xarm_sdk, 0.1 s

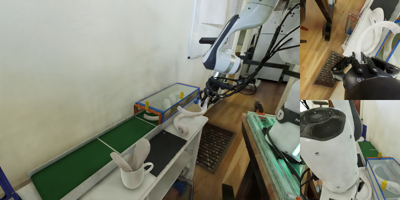R 295 -320 99, 21 18 -96, 95 20 24, 29. Camera 318 571 514, 33 -85 -42, -93 -36 0
arm.set_servo_cartesian([295.4, -319.5, 99.0, 165.8, -7.2, 104.0])
arm.set_gripper_position(283)

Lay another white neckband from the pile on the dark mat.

arm.set_servo_cartesian([295.9, -314.4, 106.3, 165.8, -7.1, 104.9])
arm.set_gripper_position(0)
